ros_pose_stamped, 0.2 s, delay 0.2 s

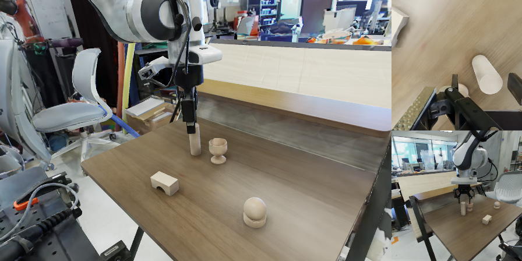R 666 67 94, -2 0 -100, 71 71 -2, 65. Camera 309 -370 355, 58 69 -44, 74 -67 -7
pose: {position: {x: 0.6662, y: 0.0673, z: 0.0941}, orientation: {x: -0.381, y: -0.924, z: 0.005, w: 0.010}}
gripper: {position: 0.0651}

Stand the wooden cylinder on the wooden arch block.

pose: {position: {x: 0.6734, y: 0.0702, z: 0.0798}, orientation: {x: -0.380, y: -0.925, z: -0.002, w: 0.002}}
gripper: {position: 0.0648}
